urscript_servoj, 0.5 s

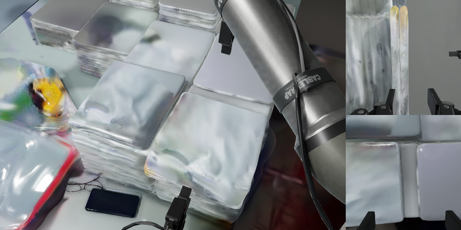R joints -133 -94 -70 -108 90 -41, 273 -689 438, 0 0 -100, -4 -100 0, 87. L joints -125 -128 -120 67 35 -89, 264 -360 245, 2 -100 0, 0 0 100, 44. Camera 151 0 971, 24 -60 -76, -93 -37 0
servoj([-2.3245, -1.6366, -1.2286, -1.8773, 1.5674, -0.7143]) # right
rq_move(2) # right
servoj([-2.1784, -2.2349, -2.0949, 1.1627, 0.6029, -1.5519]) # left
rq_move(126) # left

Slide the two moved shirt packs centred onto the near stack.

rq_move(1) # right
servoj([-2.2458, -2.2451, -2.0117, 1.0902, 0.6724, -1.5531]) # left
rq_move(128) # left
